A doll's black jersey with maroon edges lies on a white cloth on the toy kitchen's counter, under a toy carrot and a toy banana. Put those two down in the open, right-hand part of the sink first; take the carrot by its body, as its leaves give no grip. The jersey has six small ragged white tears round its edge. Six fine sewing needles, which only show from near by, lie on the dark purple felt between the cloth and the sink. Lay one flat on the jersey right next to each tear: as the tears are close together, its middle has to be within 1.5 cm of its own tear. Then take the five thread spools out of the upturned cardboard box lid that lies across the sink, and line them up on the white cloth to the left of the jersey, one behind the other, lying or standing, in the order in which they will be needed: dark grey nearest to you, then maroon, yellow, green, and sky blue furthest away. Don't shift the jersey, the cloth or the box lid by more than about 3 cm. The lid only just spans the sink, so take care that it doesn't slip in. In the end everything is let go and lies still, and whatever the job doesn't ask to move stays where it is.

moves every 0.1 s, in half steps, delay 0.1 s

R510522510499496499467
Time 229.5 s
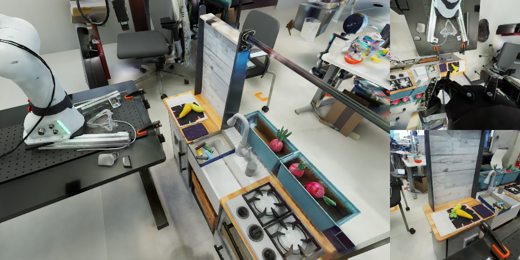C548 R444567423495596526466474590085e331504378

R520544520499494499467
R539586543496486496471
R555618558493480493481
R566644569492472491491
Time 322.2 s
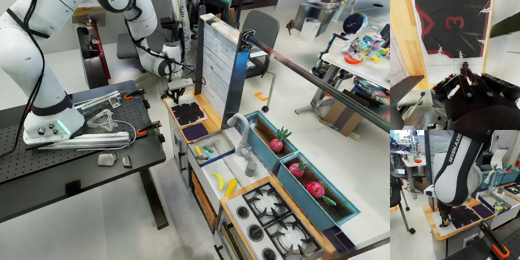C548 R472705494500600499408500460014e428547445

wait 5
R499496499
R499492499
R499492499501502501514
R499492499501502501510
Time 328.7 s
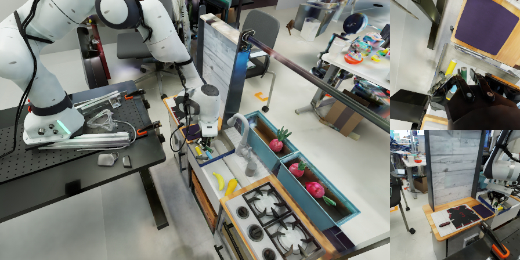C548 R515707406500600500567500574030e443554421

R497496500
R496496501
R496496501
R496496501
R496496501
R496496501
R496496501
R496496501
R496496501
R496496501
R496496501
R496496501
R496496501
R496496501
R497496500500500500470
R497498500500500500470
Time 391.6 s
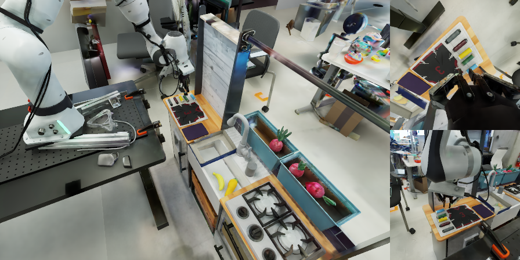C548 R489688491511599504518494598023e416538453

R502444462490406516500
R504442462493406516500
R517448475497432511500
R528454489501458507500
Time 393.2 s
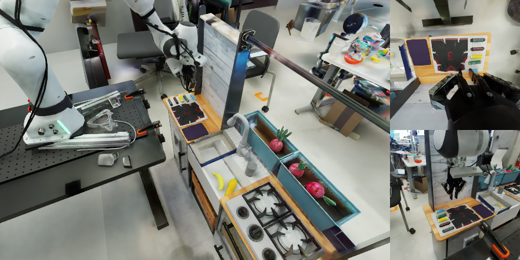C548 R493677483500600499462500592023e421531442

hold
hold
hold
hold
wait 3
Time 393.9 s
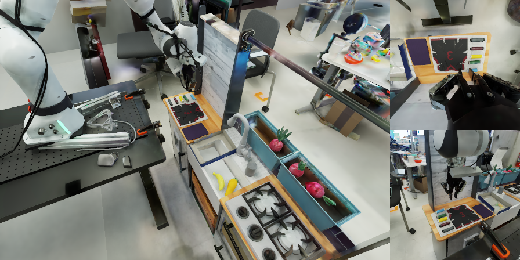C548 R493677483500600500462500592023e421531442

hold
hold
hold
hold
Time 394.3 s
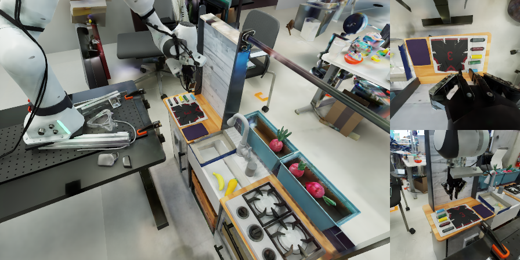C548 R492677483500600500462500592023e421531442

hold
hold
hold
hold
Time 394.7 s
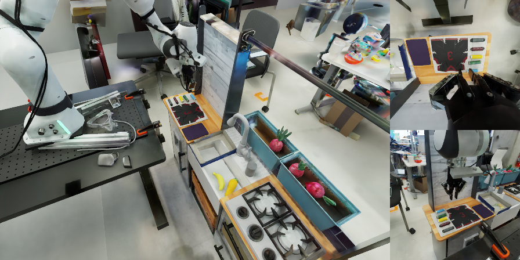C548 R492677483500600500462500592023e421531442

done
